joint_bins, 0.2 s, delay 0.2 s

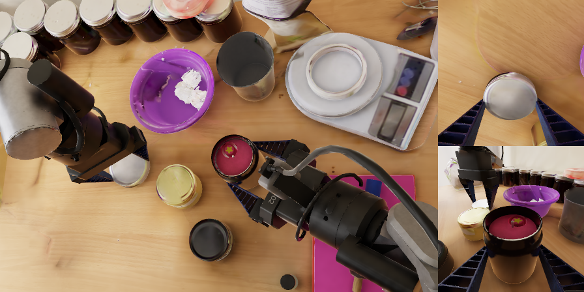R joints -11 -37 43 -80 34 -32 -37, 328 -22 42, 43 88 -21, 90 -44 0, 72. L joints -52 54 -66 -97 66 73 1, 324 196 19, -1 0 -100, 53 -85 0, 73. Camera 163 -205 740, 26 30 -92, 9 -95 -28

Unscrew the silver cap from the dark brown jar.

128 128 128 128 128 128 128 75 128 128 128 128 129 129 128 80
